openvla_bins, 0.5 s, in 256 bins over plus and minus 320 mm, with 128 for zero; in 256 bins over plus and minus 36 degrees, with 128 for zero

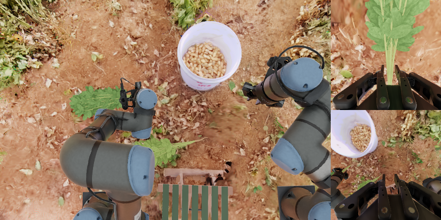R 302 -36 877, -2 14 99, 90 42 -5, 26. L -135 -70 1263, -23 -9 97, -13 -98 -12, 31. Camera 1304, 1 -14 -99

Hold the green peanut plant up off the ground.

128 128 128 128 128 128 76 128 128 128 128 128 128 1
